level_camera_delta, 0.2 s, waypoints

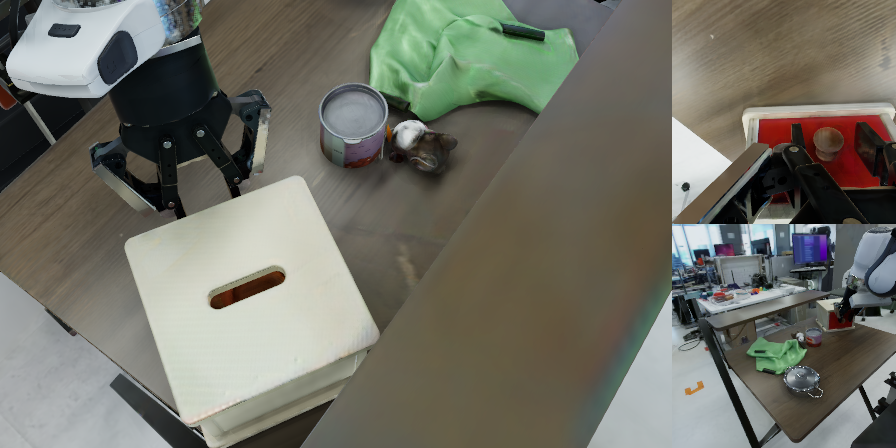R -104 495 257, 15 93 -34, 92 0 39, 42. Camera 562, 0 89 45, 100 0 0

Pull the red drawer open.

R503510494499498500499
